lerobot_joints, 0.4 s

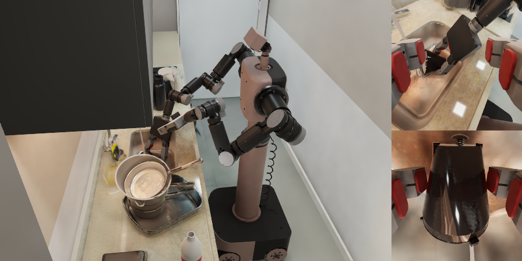R joints -46 109 -143 39 24 -54 1, 590 -68 -131, 33 34 -88, -71 70 1, 89. L joints -132 -99 122 -113 -39 98 -11, 484 25 180, 31 -73 -61, -83 -52 20, 104. Camera 510 1557 1190, -9 -82 -56, -99 11 0
{"right_j1.pos": -45.6, "right_j2.pos": 109.0, "right_j3.pos": -143.3, "right_j4.pos": 39.2, "right_j5.pos": 24.4, "right_j6.pos": -53.5, "right_j7.pos": 1.3, "right_grip.pos": 84, "left_j1.pos": -131.8, "left_j2.pos": -99.0, "left_j3.pos": 121.6, "left_j4.pos": -113.1, "left_j5.pos": -38.8, "left_j6.pos": 98.4, "left_j7.pos": -11.1, "left_grip.pos": 98}

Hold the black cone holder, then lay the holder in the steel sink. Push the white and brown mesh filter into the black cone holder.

{"right_j1.pos": -45.4, "right_j2.pos": 109.5, "right_j3.pos": -143.3, "right_j4.pos": 37.3, "right_j5.pos": 24.5, "right_j6.pos": -52.3, "right_j7.pos": 0.8, "right_grip.pos": 36, "left_j1.pos": -131.8, "left_j2.pos": -99.0, "left_j3.pos": 121.6, "left_j4.pos": -113.1, "left_j5.pos": -38.8, "left_j6.pos": 98.4, "left_j7.pos": -11.1, "left_grip.pos": 100}
